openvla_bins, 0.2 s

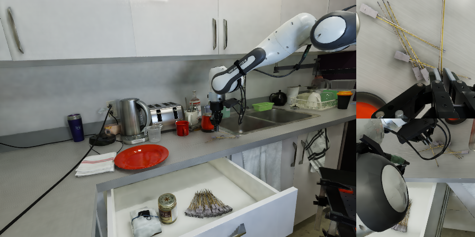R 219 61 983, 5 96 26, -61 24 -76, 11. Camera 383, -7 -97 -24

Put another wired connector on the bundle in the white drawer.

128 129 128 128 128 128 1
